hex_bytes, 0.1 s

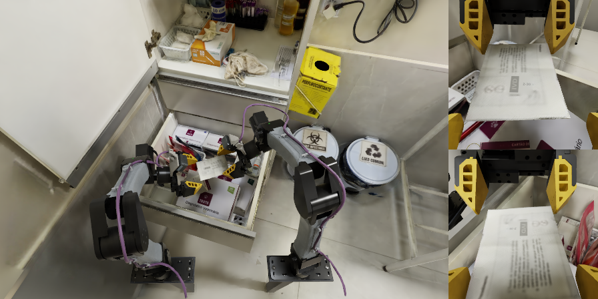R -16 715 433, -88 42 -22, -23 3 97, 76. L -109 730 403, 94 26 20, 22 -5 -97, 92. Camera 590, -1 83 56, 100 2 0

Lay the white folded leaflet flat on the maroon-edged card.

7FA8148007F97F57EF3A7809804842800800800008
